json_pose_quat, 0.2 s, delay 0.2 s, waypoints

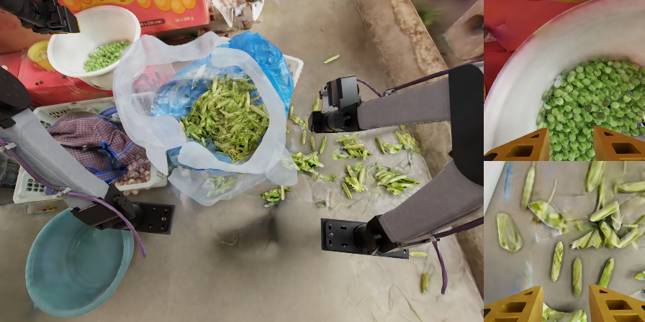R 359 -224 136, 42 5 -90, 9 -100 -1, 28. L 490 534 358, 49 10 -86, 15 -99 -2, 26. Camera 25 -16 737, 28 7 -96, 9 -99 -5
{"right": {"position": [0.359, -0.224, 0.136], "rotation": [0.016, -0.975, -0.041, -0.218], "gripper": 0.028}, "left": {"position": [0.490, 0.534, 0.358], "rotation": [0.031, -0.963, -0.071, -0.259], "gripper": 0.026}}

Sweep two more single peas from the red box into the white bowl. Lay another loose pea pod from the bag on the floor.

{"right": {"position": [0.361, -0.171, 0.250], "rotation": [0.003, -0.983, -0.031, -0.183]}, "left": {"position": [0.445, 0.605, 0.386], "rotation": [0.002, -0.963, -0.026, -0.270], "gripper": 0.020}}
